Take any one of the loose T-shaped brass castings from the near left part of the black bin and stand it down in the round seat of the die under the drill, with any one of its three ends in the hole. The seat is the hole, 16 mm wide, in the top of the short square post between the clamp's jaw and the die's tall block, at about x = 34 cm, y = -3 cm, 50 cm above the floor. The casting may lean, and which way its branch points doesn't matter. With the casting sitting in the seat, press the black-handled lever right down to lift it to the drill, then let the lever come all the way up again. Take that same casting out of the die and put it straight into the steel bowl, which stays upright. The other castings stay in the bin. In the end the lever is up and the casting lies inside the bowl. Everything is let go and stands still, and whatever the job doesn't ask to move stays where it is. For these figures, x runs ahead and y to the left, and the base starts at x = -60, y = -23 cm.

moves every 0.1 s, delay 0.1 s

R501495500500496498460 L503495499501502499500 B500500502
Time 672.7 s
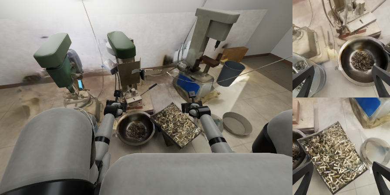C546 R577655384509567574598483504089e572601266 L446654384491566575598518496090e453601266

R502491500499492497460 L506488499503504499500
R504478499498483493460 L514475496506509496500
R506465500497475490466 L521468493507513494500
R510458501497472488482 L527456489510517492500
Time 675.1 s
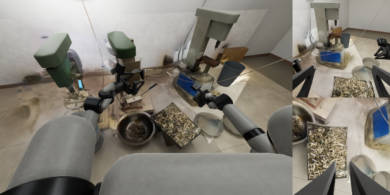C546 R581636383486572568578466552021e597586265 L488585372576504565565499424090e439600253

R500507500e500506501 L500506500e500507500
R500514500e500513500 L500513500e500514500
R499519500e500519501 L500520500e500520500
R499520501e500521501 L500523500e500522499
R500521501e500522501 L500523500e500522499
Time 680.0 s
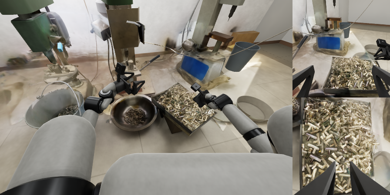C546 R585642382486572568577466553021e602592265 L492591371576504565565500424090e443605252

R501520501e499522501 L500522501e500522500
R500521501e500522501 L499522501e500522500
R500521501e500522501 L499522500e500522500
R500521501e500522501 L499522500e500522500
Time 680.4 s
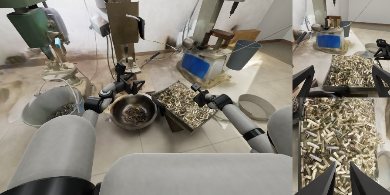C546 R584643381487572568578466552021e599592263 L491591371577504564564500423090e440605253

R501521501e499522500 L500523501e500522500
R501521501e499522500 L500523501e500522500
R500514501e500516501 L499516500e500516500
R500509501e500510501 L500510500e500510500
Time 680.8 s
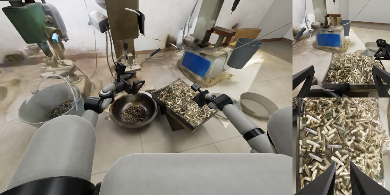C546 R588642386486572568578466553021e604590268 L495590375576504564565500424090e445604256

R500504501e500506501 L499506500e500506500
R500502502e500505501 L500504500e500505500
R500502501e501505500 L500505500e500506500
R500503500e501506500 L500505501e500507501
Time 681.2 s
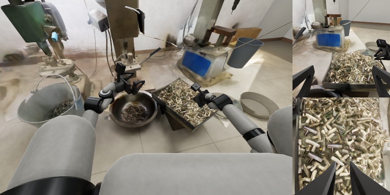C546 R586639384485572568577465554021e604589267 L494587372575503566566500425090e445602252

R501504500e502506500 L500505500e500507501
R501506500e501506501 L500506500e500507500
R500504500e500504501 L499506501e500505500
R500503501e500504501 L499505501e500505501
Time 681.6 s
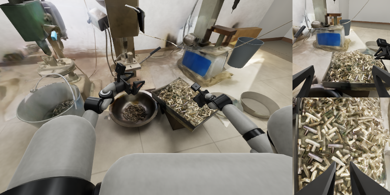C546 R586639384485572568577465554021e604589267 L494588372575504566566500425090e445602252

R500502501e500505501 L500504500e500505501
R500502501e501505501 L500504500e500506501
R501504500e502506501 L500504500e499507501
R501504501e502507501 L500505500e499508501
R500505501e501507501 L499507501e500507501
